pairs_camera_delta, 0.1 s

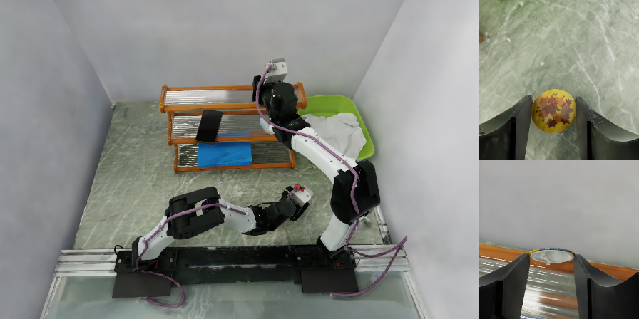R 74 -261 890, -23 -84 49, 97 -19 13, 43. L 218 151 975, 70 -38 60, 66 66 -35, 43. Camera 956, 2 -53 -85

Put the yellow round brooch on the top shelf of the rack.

R: position x=+4 y=-12 z=-1 rotation rx=+4.2 ry=-0.7 rz=+0.5 grip=-1 | L: position x=+7 y=-13 z=-12 rotation rx=+1.1 ry=+2.7 rz=-2.6 grip=-2
